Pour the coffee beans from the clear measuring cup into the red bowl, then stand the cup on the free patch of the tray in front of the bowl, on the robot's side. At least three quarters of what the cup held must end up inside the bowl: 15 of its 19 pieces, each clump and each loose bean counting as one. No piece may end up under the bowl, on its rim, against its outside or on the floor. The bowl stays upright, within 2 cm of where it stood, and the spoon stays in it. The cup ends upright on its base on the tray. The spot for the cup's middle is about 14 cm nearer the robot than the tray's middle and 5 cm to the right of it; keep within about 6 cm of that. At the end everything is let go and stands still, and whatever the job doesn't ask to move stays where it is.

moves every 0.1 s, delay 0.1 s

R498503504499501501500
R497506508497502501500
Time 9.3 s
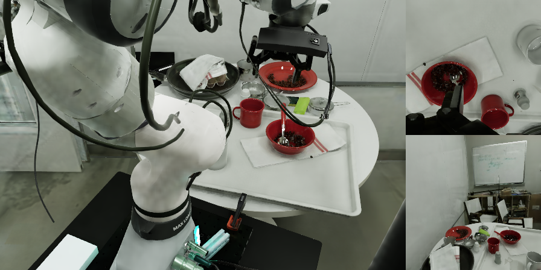C539 R544615441497598518402494518082e471522340

R493514519493505503500
R489521531490508505500
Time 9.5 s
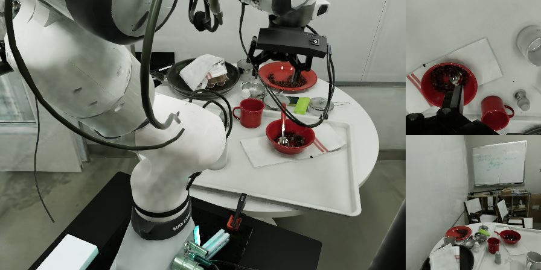C539 R544616441497598517402494518082e471522341

R485530549485511508500
R483537563482513509500
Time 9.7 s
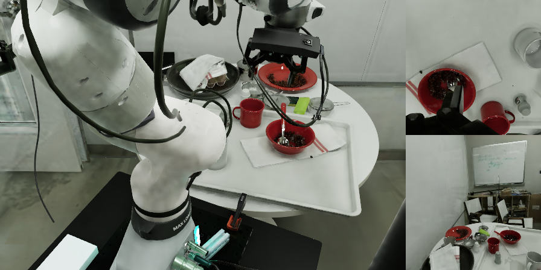C539 R541619444495599513403492522082e474520346

R483544574479514511495
R482548580477515511495
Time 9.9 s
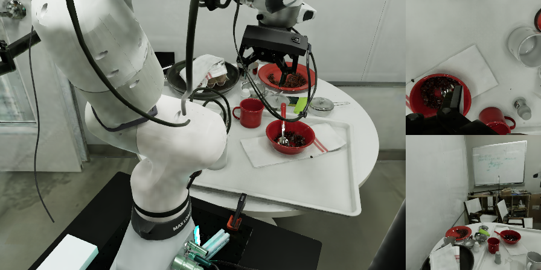C539 R538623452492599506405490529082e478517357

R483550583476515512494
R484550585476515512500
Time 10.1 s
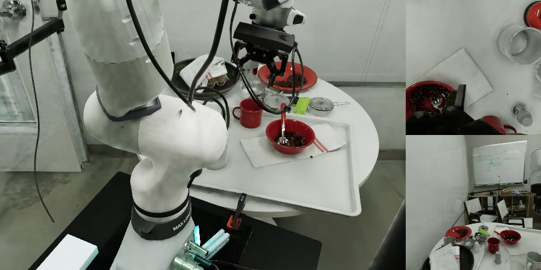C539 R534630462486599497408489537077e484515372

R484549585476516512500
R483549585477516511500
